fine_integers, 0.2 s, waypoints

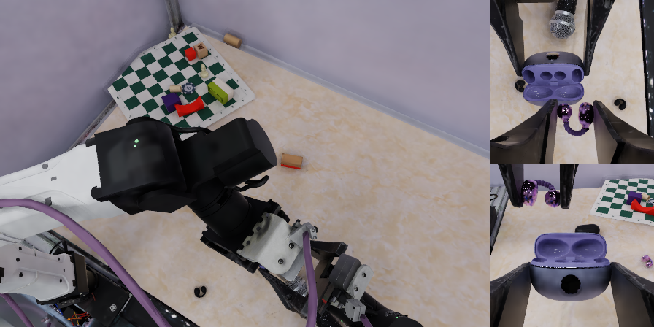R 230 -22 209, 10 99 11, 99 -10 -1, 65. L 214 17 261, -9 -68 -73, -99 11 2, 29. Camera 142 -5 753, 35 19 -92, 49 -87 1
23047,-2212,20876,-12047,-10737,-13319,6479,21370,1661,26147,16750,-18471,6382,2862

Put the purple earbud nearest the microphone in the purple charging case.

23055,-2212,20887,-12046,-10736,-13325,2345,21765,558,26327,16360,-18344,6810,0
